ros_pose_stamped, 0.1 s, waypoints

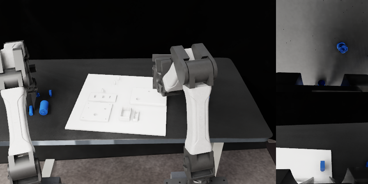R 494 -196 55, 93 -6 -36, -7 -100 0, 31. L 409 353 16, -5 -2 -100, 25 -97 0, 24. Camera -542 -43 776, 81 -4 -59, -5 -100 0
right_pose: {position: {x: 0.4937, y: -0.1962, z: 0.0551}, orientation: {x: 0.824, y: -0.028, z: 0.565, w: 0.020}}
right_gripper: {position: 0.0307}
left_pose: {position: {x: 0.4094, y: 0.3526, z: 0.0163}, orientation: {x: 0.992, y: 0.124, z: -0.024, w: 0.005}}
left_gripper: {position: 0.0238}

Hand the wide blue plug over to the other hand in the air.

right_pose: {position: {x: 0.4938, y: -0.1958, z: 0.0554}, orientation: {x: 0.824, y: -0.029, z: 0.566, w: 0.017}}
right_gripper: {position: 0.0314}
left_pose: {position: {x: 0.4119, y: 0.3498, z: 0.0397}, orientation: {x: 0.992, y: 0.123, z: -0.025, w: 0.003}}
left_gripper: {position: 0.0242}
